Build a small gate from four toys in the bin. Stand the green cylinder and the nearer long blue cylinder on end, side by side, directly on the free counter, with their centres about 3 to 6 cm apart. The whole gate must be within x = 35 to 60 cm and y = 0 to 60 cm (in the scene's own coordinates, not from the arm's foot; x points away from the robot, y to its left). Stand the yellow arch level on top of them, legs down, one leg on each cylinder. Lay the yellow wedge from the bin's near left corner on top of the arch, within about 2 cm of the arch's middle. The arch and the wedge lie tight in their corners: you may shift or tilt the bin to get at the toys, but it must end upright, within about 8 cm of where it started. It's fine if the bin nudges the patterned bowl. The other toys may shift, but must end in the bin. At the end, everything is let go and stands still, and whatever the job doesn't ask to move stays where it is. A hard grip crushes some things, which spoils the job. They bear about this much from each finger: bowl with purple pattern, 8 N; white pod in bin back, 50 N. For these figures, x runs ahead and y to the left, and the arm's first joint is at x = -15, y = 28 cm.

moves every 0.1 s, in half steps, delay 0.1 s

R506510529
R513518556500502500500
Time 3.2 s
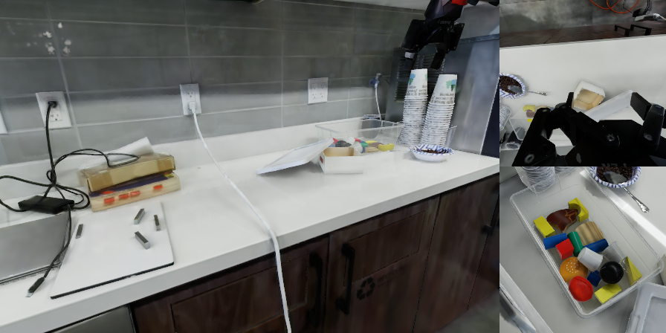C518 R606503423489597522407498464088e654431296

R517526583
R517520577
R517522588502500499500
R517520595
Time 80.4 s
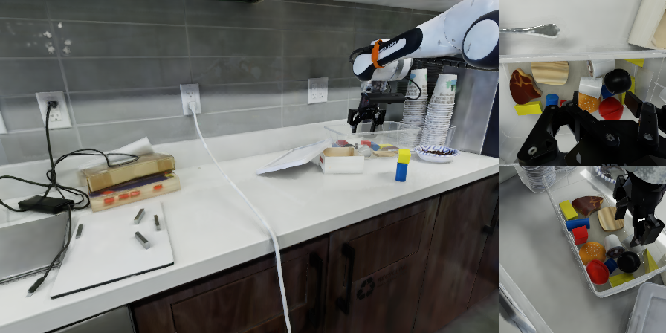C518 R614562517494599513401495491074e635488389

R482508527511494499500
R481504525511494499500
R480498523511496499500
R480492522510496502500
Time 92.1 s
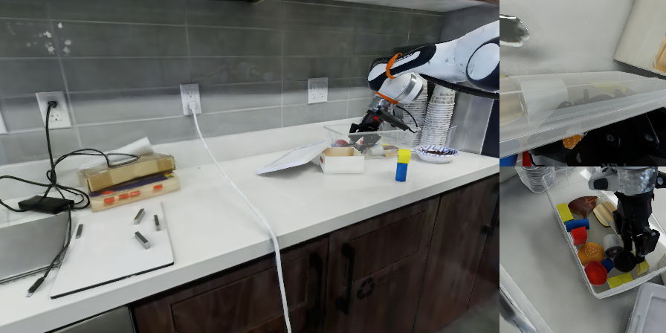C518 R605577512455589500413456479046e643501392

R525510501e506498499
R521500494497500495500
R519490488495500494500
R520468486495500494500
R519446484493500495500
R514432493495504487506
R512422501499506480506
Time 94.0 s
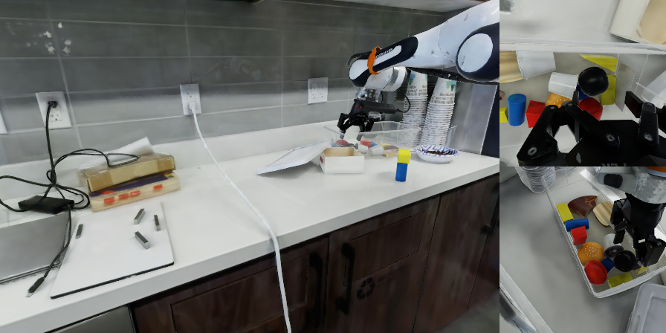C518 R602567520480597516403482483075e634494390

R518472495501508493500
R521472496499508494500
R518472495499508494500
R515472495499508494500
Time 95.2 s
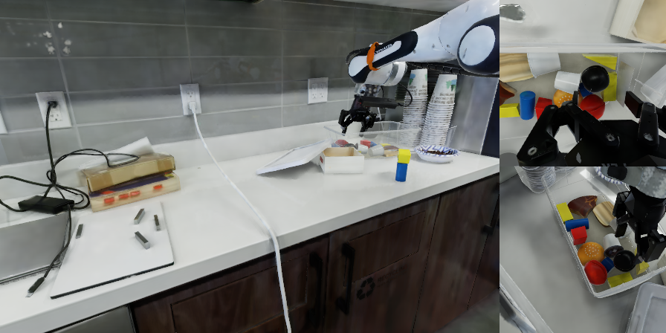C518 R604563519484597516402486487075e633490389

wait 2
R499500503
hold
R499500503
R499500503
R499500503
R499500503
R497514481489498505500
R493528459478496509500
R492538448473496514500
R488544450473496518500
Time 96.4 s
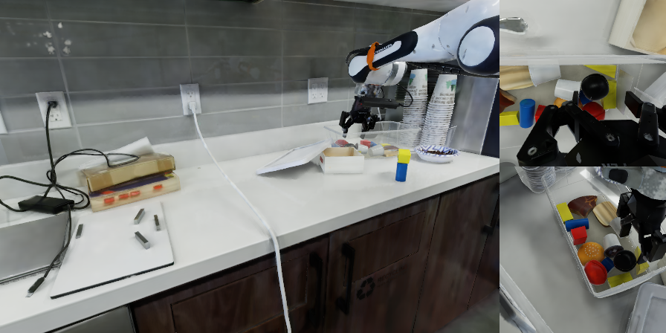C518 R604566515484598509402486487075e633491390

R489544465480498519500
R490542476486496516500
R489540488491496513500
R488536495495496512500
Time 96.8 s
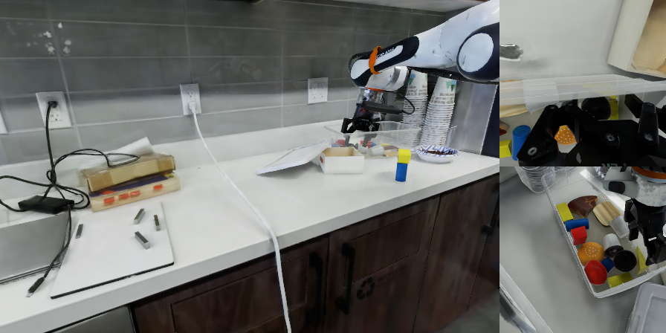C518 R604572508481598499402481489075e634494390

R487524500499496512500
R487520502501496511500e506518504
R488516504501496511500
R489516505501496511500
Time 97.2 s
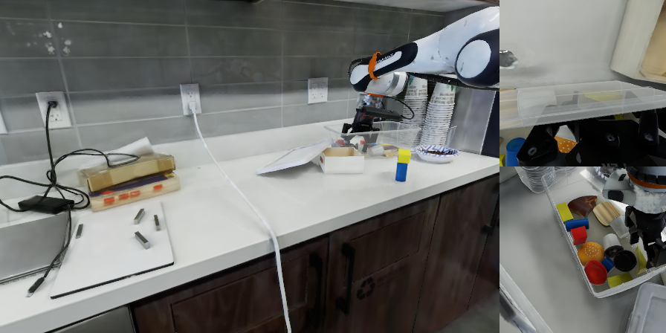C518 R604577507480598496403480490075e634497391

R490514507503496510500
R492516506503496510500
R492516506503496510500
R493520508503496510500
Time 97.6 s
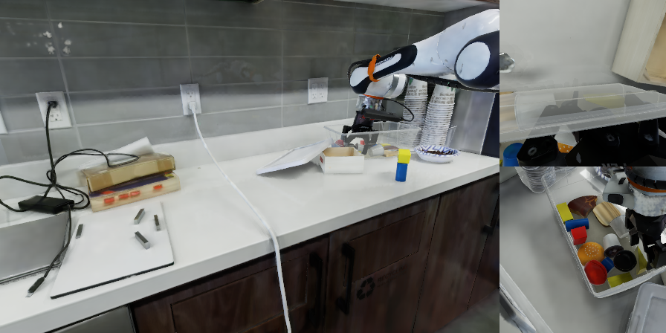C518 R604579507480598496403480490075e634498391

R491516509503496510500
R491512509503498510500
R490506512504498512500
R490504512504498512500
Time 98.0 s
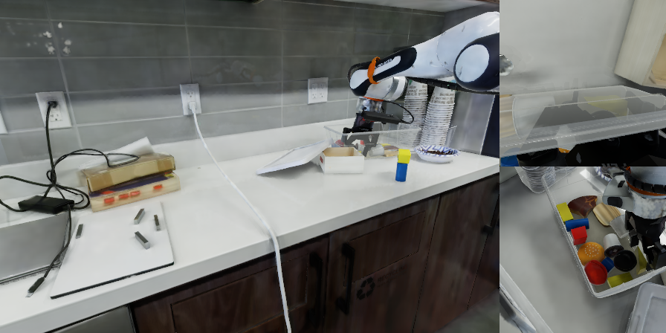C518 R604581506480598495403480490075e634499391

R490502512504498512500
R490502512505498509500
R494502510504498507500
R495502507503498505500
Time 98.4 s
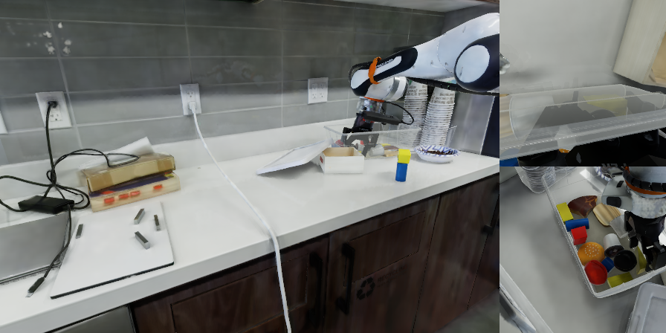C518 R604581507478597496403477489075e635500391

R496502504
R496500502
hold
hold
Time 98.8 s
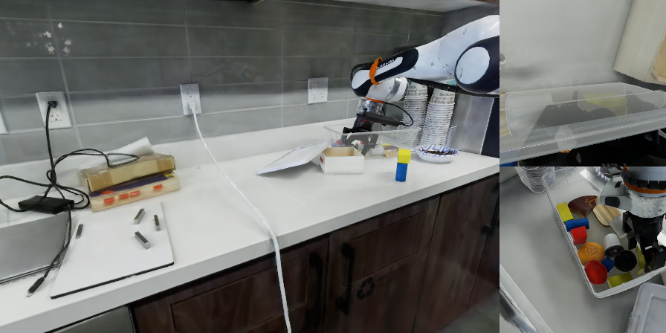C518 R603581508476597496404475488075e635500392

hold
hold
R501500497499500498467
R501500497499500498467
R501500497499500498469
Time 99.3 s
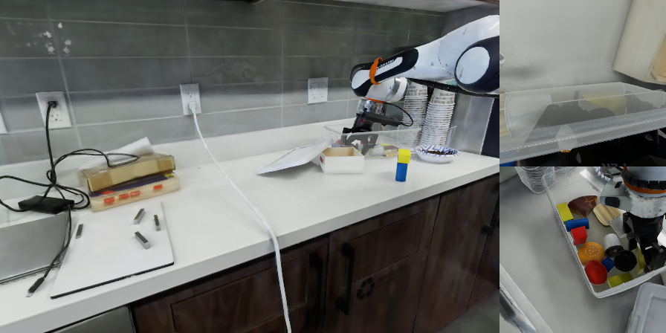C518 R603581508476597497404475488069e635500392

R501500497499500498477
R501500497499500498477
R501500497499500498477
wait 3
R504500498
R504472498
R504444498
R503414501502500499490
R502392504504500500490
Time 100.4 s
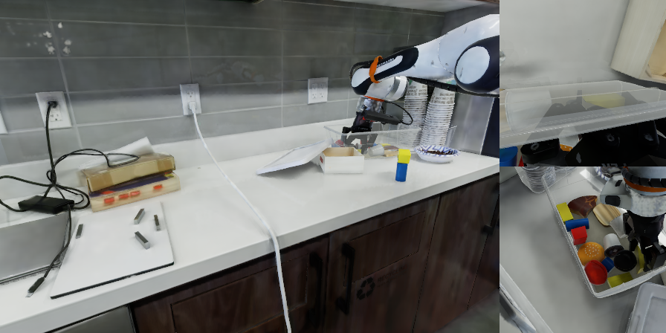C518 R603578508475597497404475488065e635499391

R501374511509500500490
R501366515512500501490
R502362513513494503490
R502360508514490502490
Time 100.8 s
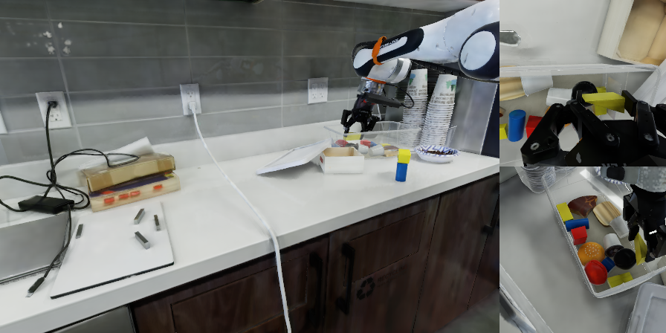C518 R602561512475597503404475485065e635493390

R507374487509480500490
R514390466502470499490
R523426435491462496490
R532456417481458494490
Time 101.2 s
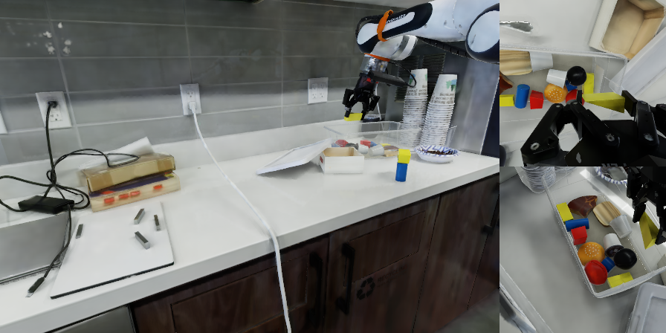C518 R602542511474596506406476475065e636485388

R537480405478456493490e518440478
R537496401479454495490
R528500418485464497490
R529498411490464498490
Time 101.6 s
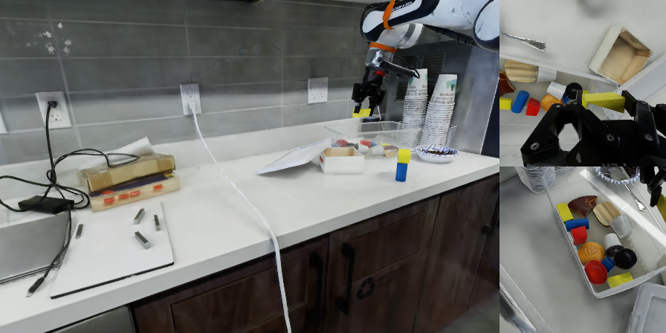C518 R607539500477597493412476459065e637480386

R530494400495460498490
R529492402497462499490
R530492395499460498490
R532494385499458498490
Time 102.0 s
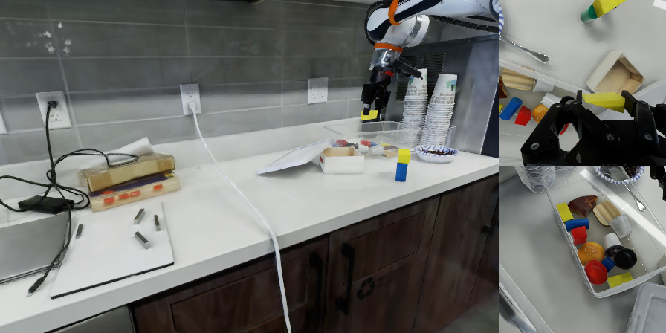C518 R611539491479597486420475445065e640470382

R527496394502462499490
R530498391502462499490
R531500388502458499490
R529500398502462499490
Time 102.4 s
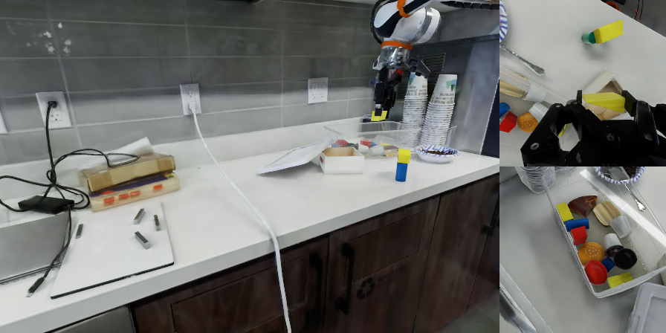C518 R614539479482597481432474432065e642458373

R528508396504464498490
R530516395504464498490
R526518406504470498490
R524532414504476498490
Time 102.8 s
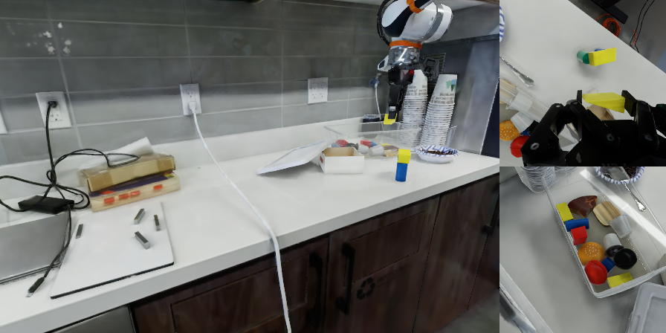C518 R618540467485596477444473421065e643450365

R520542425506482499490
R518548433506486499490
R515538445505490497490
R510534457504492498490
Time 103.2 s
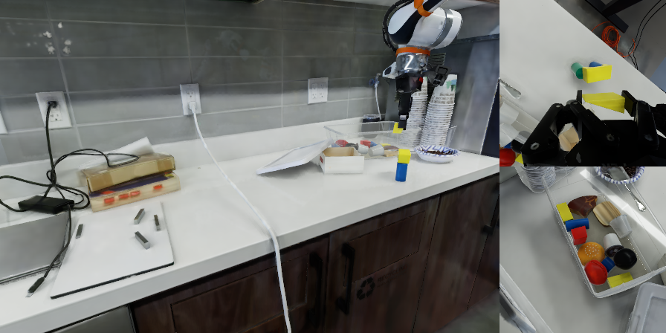C518 R621546458487596477450473418065e644445360

R507528470506494499490
R504524478506494499490
R503522480506496499490
R504518482504496500490
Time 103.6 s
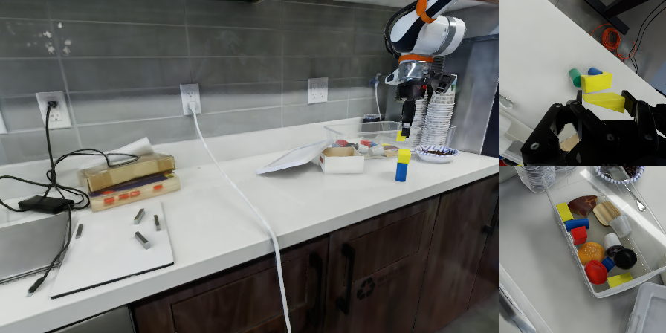C518 R622552455487596477451473417065e644444359

R503516483504496500490
R503514485504496500490
R502516486504496500490
R500512487504496500490
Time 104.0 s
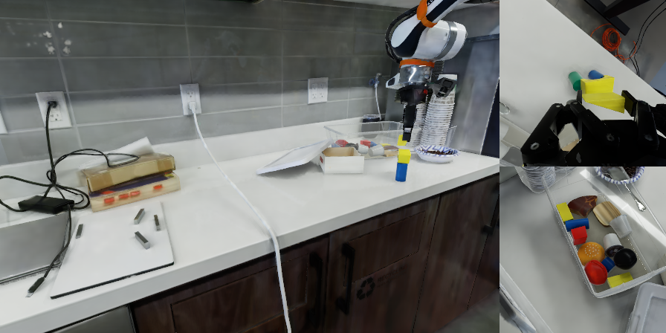C518 R623555453487596477451473417065e644444358

R499506489504496500490
R500502491504496500490
R499500494504494500490
R499498494504494500490
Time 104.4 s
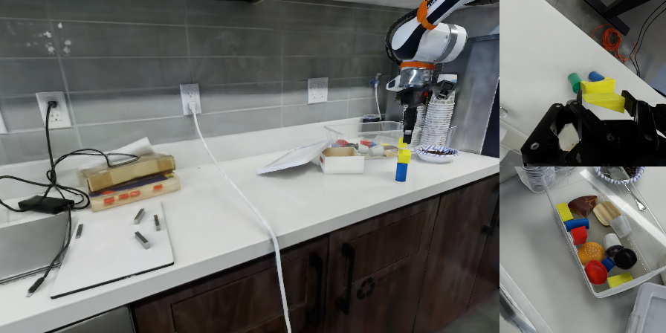C518 R623556453487596477451473417065e644444358

R499498494504496500490
R501498493
R503498492
R502496495
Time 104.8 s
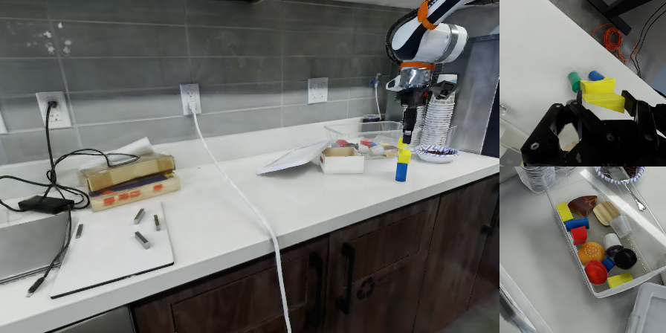C518 R622556453487597478452474416065e645444358

R501498497
hold
hold
hold
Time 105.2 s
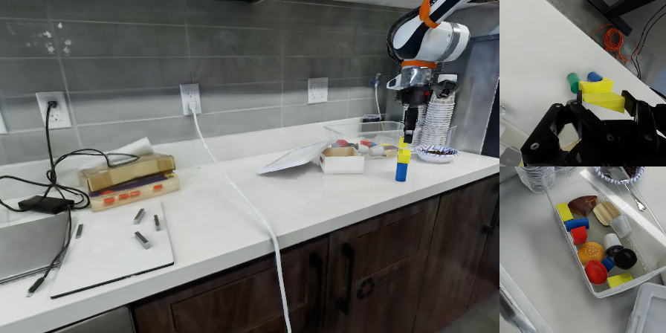C518 R623555452488597478452475416065e645443357

hold
R497510499504500498490
R496520496507500496490
R496524493506500495490
R495522491504500496490
